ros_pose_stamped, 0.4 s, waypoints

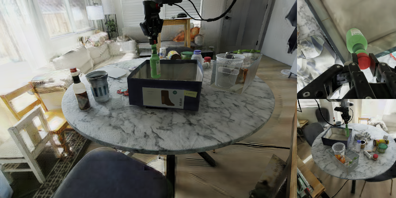R 726 -14 220, 0 -4 -100, 2 100 -4, 24. Camera 245 569 339, 59 -64 -49, -76 -65 -6
pose: {position: {x: 0.7264, y: -0.0144, z: 0.2200}, orientation: {x: 0.012, y: 1.000, z: -0.021, w: 0.000}}
gripper: {position: 0.0245}

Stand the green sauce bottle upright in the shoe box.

pose: {position: {x: 0.7224, y: -0.0099, z: 0.1902}, orientation: {x: 0.016, y: 1.000, z: 0.000, w: -0.001}}
gripper: {position: 0.0000}
